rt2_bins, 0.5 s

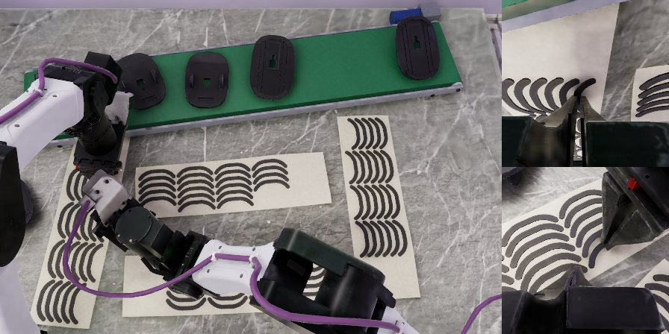R 268 236 20, 55 76 -34, 82 -57 5, 0. L 329 246 14, -3 1 -100, -7 -100 -1, 4. Camera 2 -5 863, 39 -1 -92, 3 -100 2

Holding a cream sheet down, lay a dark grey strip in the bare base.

0 128 128 128 128 128 128 255 135 128 170 122 106 121 255
